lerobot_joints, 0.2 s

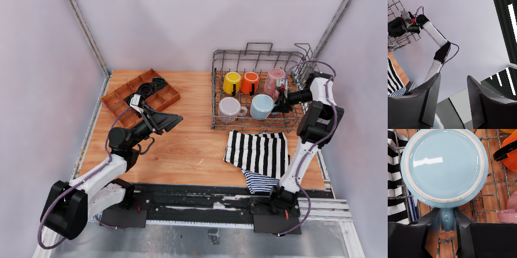R joints -19 129 114 -83 -51 -106, 430 -338 111, 17 77 -62, 98 -17 6, 16. L joints -21 54 19 63 34 -91, 208 89 336, 48 -79 39, -42 18 89, 43. Camera -199 11 928, 52 3 -85, 4 -100 -1
{"right_j1.pos": -19.0, "right_j2.pos": 128.7, "right_j3.pos": 114.0, "right_j4.pos": -83.2, "right_j5.pos": -51.3, "right_j6.pos": -105.7, "right_grip.pos": 18, "left_j1.pos": -21.2, "left_j2.pos": 53.7, "left_j3.pos": 19.5, "left_j4.pos": 62.8, "left_j5.pos": 34.3, "left_j6.pos": -90.8, "left_grip.pos": 50}

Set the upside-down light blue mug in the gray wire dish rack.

{"right_j1.pos": -18.7, "right_j2.pos": 129.7, "right_j3.pos": 112.9, "right_j4.pos": -83.8, "right_j5.pos": -48.7, "right_j6.pos": -106.3, "right_grip.pos": 45, "left_j1.pos": -21.2, "left_j2.pos": 53.7, "left_j3.pos": 19.5, "left_j4.pos": 62.8, "left_j5.pos": 34.3, "left_j6.pos": -90.8, "left_grip.pos": 49}
